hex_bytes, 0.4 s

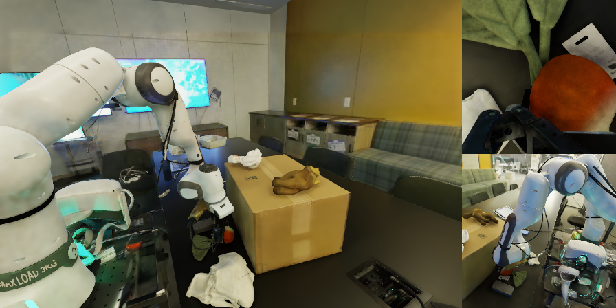R -64 592 658, 11 99 8, 23 -10 97, 77. Camera 613, -2 31 95, 100 6 0

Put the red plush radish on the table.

80C8016A9800800800000
